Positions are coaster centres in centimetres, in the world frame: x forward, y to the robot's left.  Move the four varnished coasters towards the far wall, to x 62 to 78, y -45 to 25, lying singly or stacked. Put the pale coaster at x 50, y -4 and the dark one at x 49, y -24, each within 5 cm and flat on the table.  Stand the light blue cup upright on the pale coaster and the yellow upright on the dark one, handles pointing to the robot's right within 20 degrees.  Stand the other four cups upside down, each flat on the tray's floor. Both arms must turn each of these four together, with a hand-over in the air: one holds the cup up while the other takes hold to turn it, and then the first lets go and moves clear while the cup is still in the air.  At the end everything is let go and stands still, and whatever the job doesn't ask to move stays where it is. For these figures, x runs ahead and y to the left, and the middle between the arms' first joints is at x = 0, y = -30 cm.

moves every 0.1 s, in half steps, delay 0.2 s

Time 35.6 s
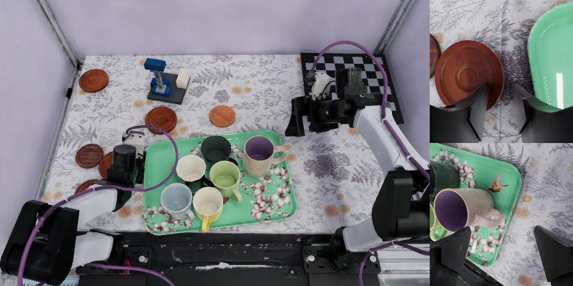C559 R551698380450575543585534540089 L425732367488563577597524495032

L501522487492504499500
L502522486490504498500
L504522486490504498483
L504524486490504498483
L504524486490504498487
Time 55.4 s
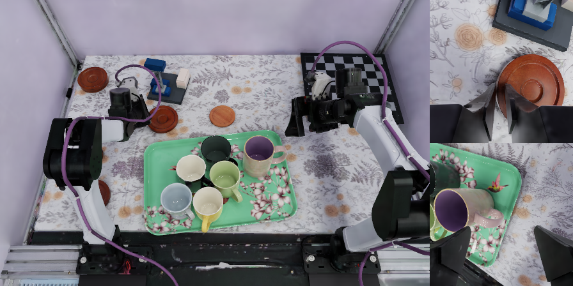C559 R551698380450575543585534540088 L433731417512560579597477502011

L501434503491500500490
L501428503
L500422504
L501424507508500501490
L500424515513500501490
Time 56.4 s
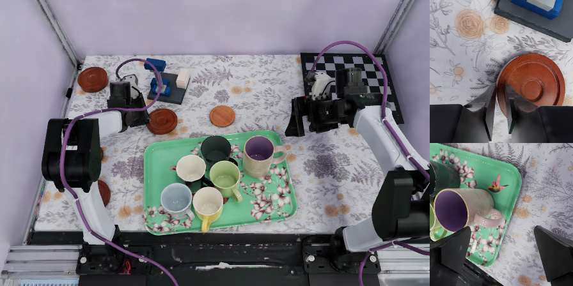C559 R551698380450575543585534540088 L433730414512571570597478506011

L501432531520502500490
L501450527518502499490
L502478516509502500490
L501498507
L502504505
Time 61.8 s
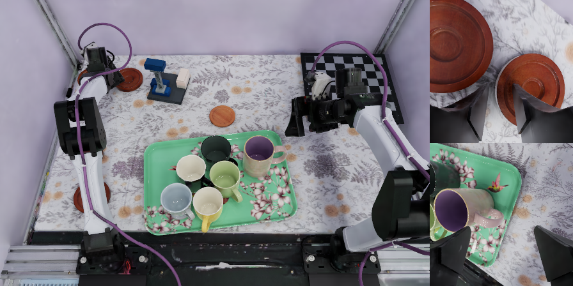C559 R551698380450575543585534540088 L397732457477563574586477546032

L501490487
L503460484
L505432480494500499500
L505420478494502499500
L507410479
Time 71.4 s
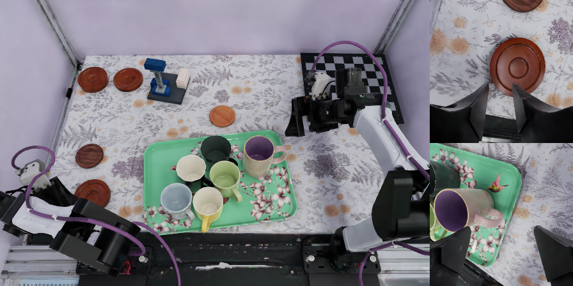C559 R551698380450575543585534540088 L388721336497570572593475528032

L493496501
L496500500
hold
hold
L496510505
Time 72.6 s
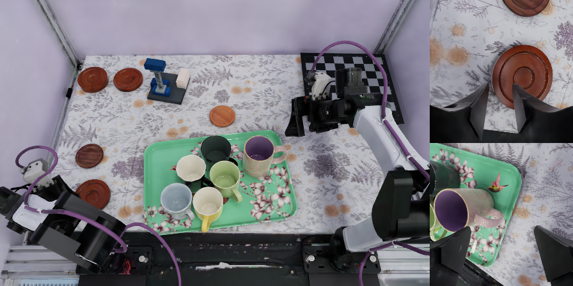C559 R551698380450575543585534540088 L386727340499569572593474526032

L497540501498494505500
L501534498497496503500
L503526497
L507524494496496500500
L512524492494496499500
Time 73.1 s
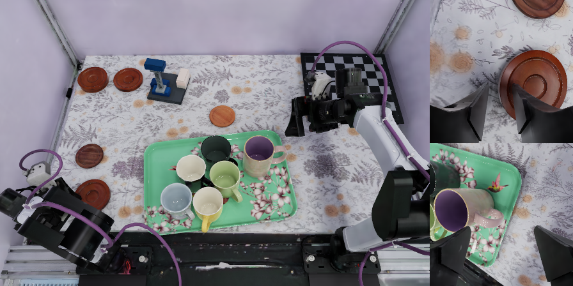C559 R551698380450575543585534540088 L384732342496568574593476527032

L513524490493496497500
L516524489493498497484
L516526489493498497484
L515526487492498499487
L510526483489496500500
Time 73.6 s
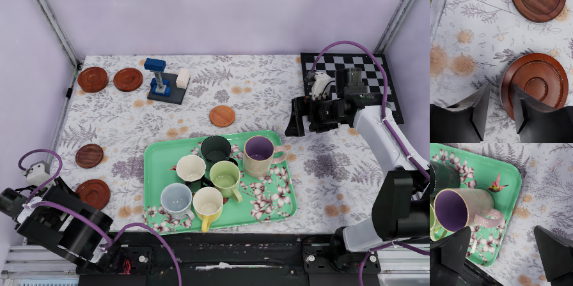C559 R551698380450575543585534540088 L384732343496566575593476526023

L511526481487496499500
L511526481486496496500
L511526481486496496484
L510526478485496495484
L509528475485496495489
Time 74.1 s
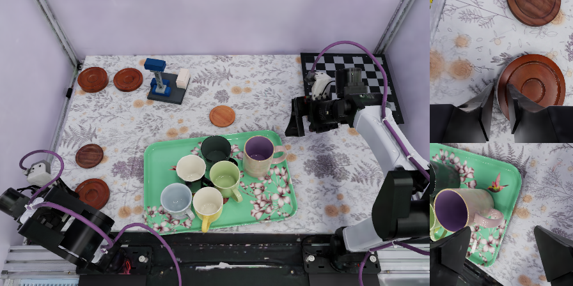C559 R551698380450575543585534540088 L384732344495564577594476525014

L511528476485496495490
L511528476485496495490
L507520479485496495490
L506514481485496495490
L501492487485496495490
L497472492485496495490
L494452493485496495490
L494434495489496495490
L493430501
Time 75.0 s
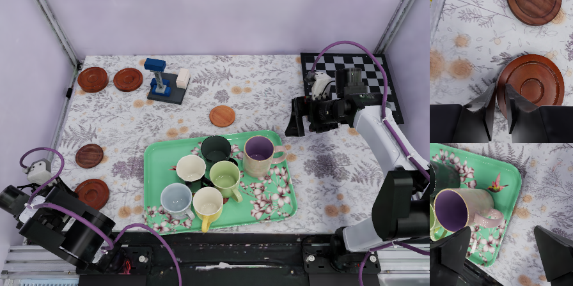C559 R551698380450575543585534540088 L384731343495567574594477527012

L495432506
L501452507
L504464506
L500470509
L495468511506500501490
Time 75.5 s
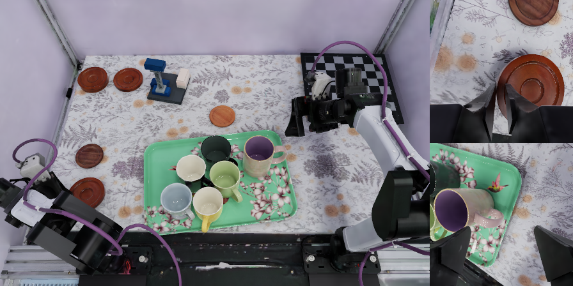C559 R551698380450575543585534540088 L384725342495571570593477529012

L491466511507500503490
L490466513507500503490
L490468513507502503490
L495478511507502503490
L502490505
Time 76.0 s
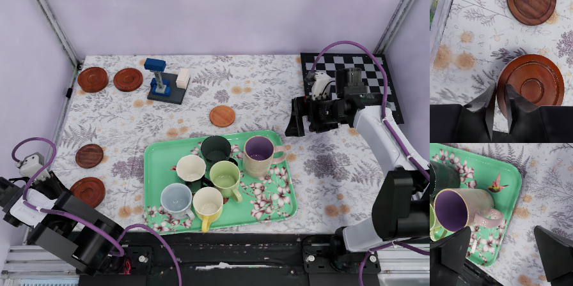C559 R551698380450575543585534540088 L383723342495571570593477530012

L507498503
L507500503
L505502502
L504502500
L503504499
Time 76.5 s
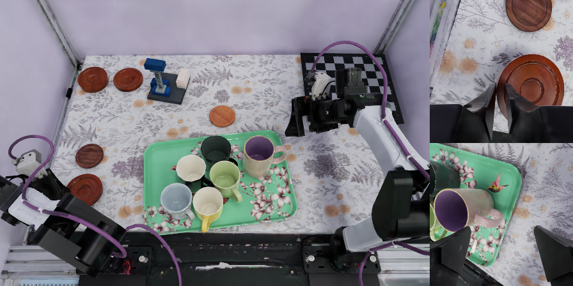C559 R551698380450575543585534540088 L383721343495570572593478529012

L503504499
L501504498
L501504498
L501504498
L501504498
L501504498
L501504498
L502498510498498499490
L504492521
L507482549498494499490
L501472571499488502490
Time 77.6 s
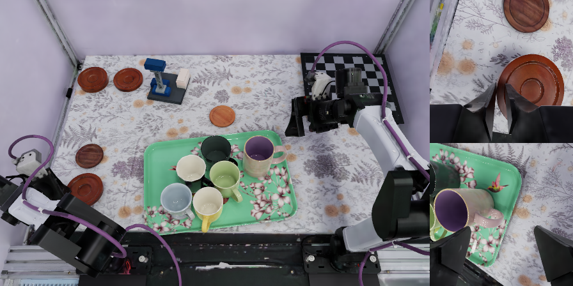C559 R551698380450575543585534540088 L384720344496569572593476528011

L489470568498484505490
L476466577500478509490
L466466586500474509490
L468468600502474510490
L466470581502478510490
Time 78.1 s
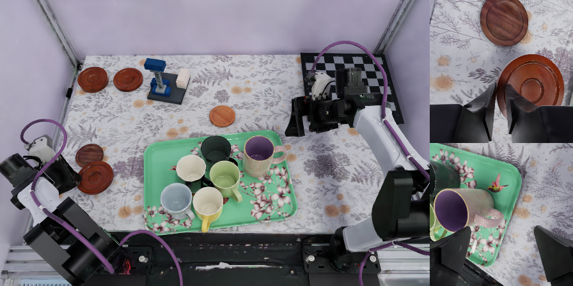C559 R551698380450575543585534540088 L390719354499570571592473527011

L463472582504476511490
L463472588505474513490
L468474606505476513490
L473474591508480512490
L467470593510476513490
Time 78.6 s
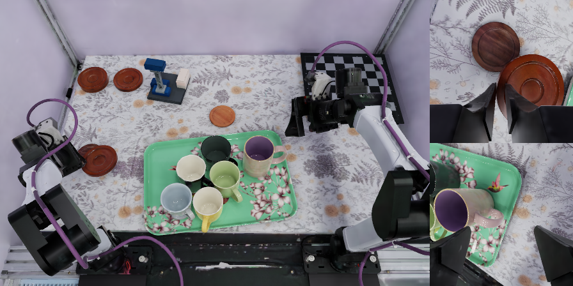C559 R551698380450575543585534540088 L391718368496573569590474534011

L466468596510474513490
L471468614510476513490
L474470598510480513490
L471472594510478513490
L473470595510476513490
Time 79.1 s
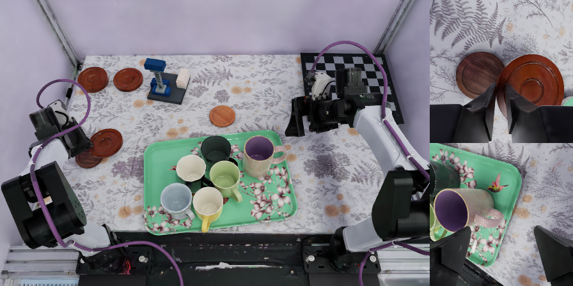C559 R551698380450575543585534540088 L393718383492573567589475539011

L475468614510478513490
L476470597510480511490
L477472595510480511490
L477472595510478511490
L481472612508478510490
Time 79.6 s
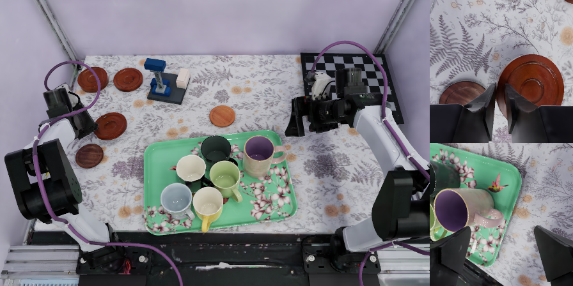C559 R551698380450575543585534540088 L393718397487573567587476544011

L483474591508480510490
L485478587507480510490
L485482583505478509490
L485480601505478509490
L487482584505480509490
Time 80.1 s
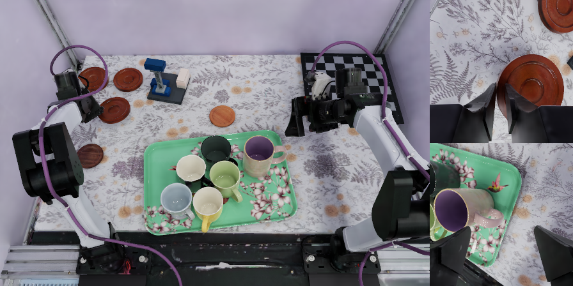C559 R551698380450575543585534540088 L394717413482572567584476548011

L489484578503480508490
L488486580501478507490
L487482597503478508490
L489486578503480508490
L492498571500480509490
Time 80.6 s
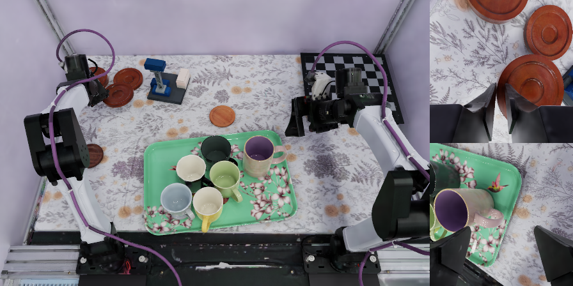C559 R551698380450575543585534540088 L395717429478571566581476553011

L490506570500480509490
L489506589502478510490
L491526588503478508490
L492540576500478509490
L491536551500482509490
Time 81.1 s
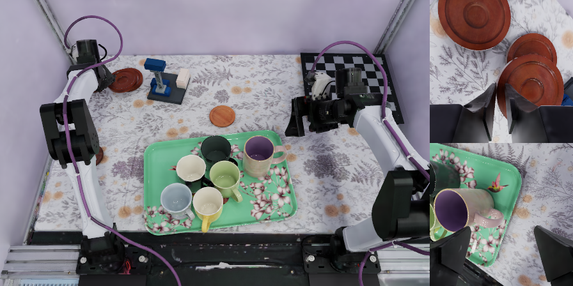C559 R551698380450575543585534540088 L397719445474571566578476557011

L487538534500484509490
L485534524503486508490
L480520524507486510490
L480526520505488509490
L482526512502488510490
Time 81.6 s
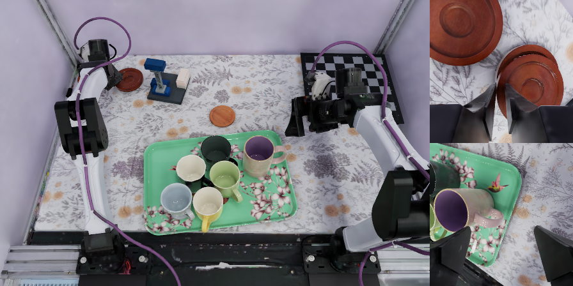C559 R551698380450575543585534540088 L399728452472572563576476561011

L481524507500488511490
L483524503498490510522
L483524503498490510522
L484522502498490510520
L484516502498490510500
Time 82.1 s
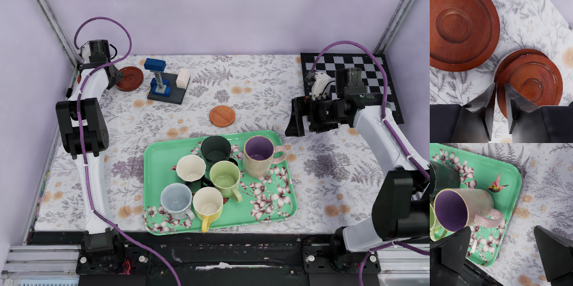C559 R551698380450575543585534540088 L398729454471571565575475561021

L484516502499492508500
L487516501497494507500
L489516495496496505500
L495502491495498502500
L499490487495498502500
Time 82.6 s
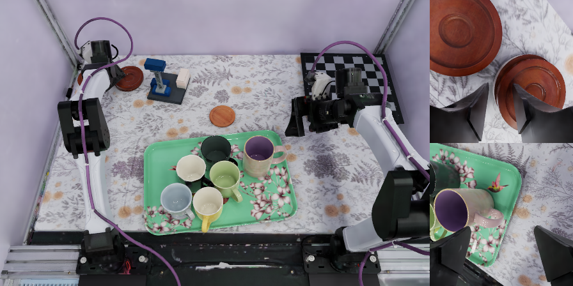C559 R551698380450575543585534540088 L397729455467569565574476563032

L503462484494500499500
L505434480494500499500
L506422481
L507412490
L507416499507502499500
